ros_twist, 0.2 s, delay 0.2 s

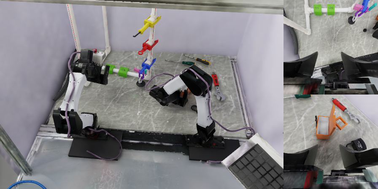R 285 -178 40, 73 -58 -36, -57 -81 14, 81. L 202 276 228, 68 -17 -71, -24 -97 1, 87. Camera -740 -45 1165, 67 7 -74, 9 -100 -1

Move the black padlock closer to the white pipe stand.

right_twist: {linear: {x: -0.043, y: -0.026, z: -0.001}, angular: {x: -0.18, y: 0.64, z: 0.21}}
right_gripper: {position: 0.081}
left_twist: {linear: {x: 0.000, y: 0.000, z: 0.000}, angular: {x: 0.00, y: 0.00, z: 0.00}}
left_gripper: {position: 0.087}
